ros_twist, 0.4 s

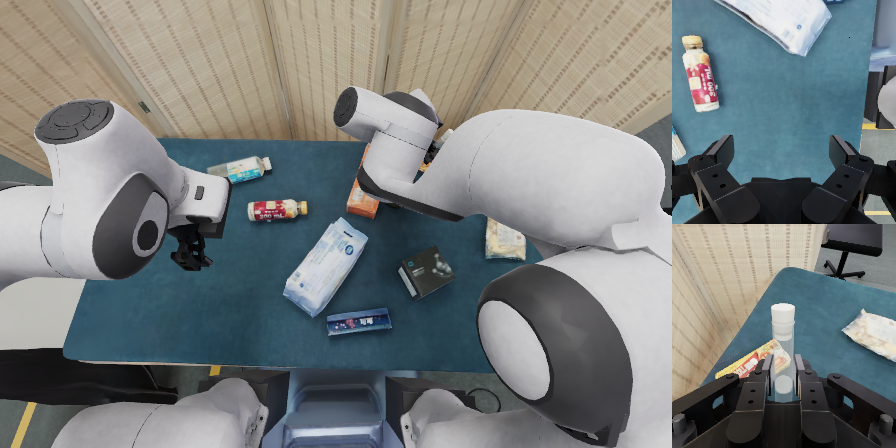R 627 -220 219, 28 -67 -69, -92 -40 0, 18. L 328 244 310, 0 -1 -100, -100 0 0, 85. Camera 135 -14 865, 39 3 -92, 5 -100 -2

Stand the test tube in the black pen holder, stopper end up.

right_twist: {linear: {x: -0.015, y: 0.034, z: -0.114}, angular: {x: 0.00, y: 0.00, z: 0.00}}
right_gripper: {position: 0.000}
left_twist: {linear: {x: 0.000, y: 0.000, z: 0.000}, angular: {x: 0.00, y: 0.00, z: 0.00}}
left_gripper: {position: 0.085}
